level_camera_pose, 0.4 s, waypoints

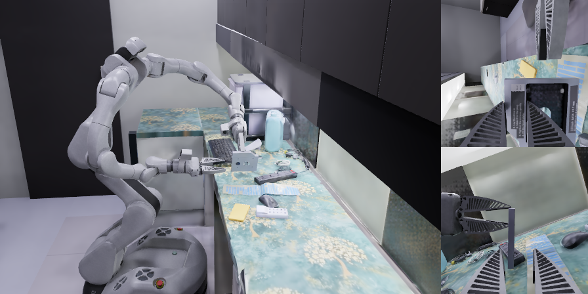R 9 739 1757, 100 2 7, 6 34 -94, 49. L 105 674 1769, 7 37 -93, -3 93 37, 34. Camera 854, 0 34 94, 100 0 0
R502685689600502507506534406049 L526669692507537407497593537034

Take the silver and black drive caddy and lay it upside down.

R502685691600500507506534406050 L527668692507534406497594534018
